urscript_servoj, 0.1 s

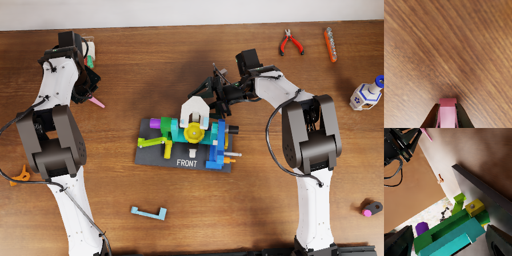R joints 12 137 97 -38 -72 37, 426 1 79, -13 95 -30, -39 -32 -86, 63. L joints 7 140 116 -56 -5 -42, 505 335 18, 14 11 -98, 76 -64 4, 13. Camera 33 35 906, 36 -2 -93, -4 -100 1
servoj([0.2099, 2.3939, 1.6927, -0.6710, -1.2572, 0.6390]) # right
rq_move(84) # right
servoj([0.1218, 2.4386, 2.0325, -0.9836, -0.0952, -0.7296]) # left
rq_move(219) # left

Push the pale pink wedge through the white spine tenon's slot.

rq_move(82) # right
servoj([0.1219, 2.4359, 2.0443, -0.9939, -0.0950, -0.7290]) # left
rq_move(255) # left
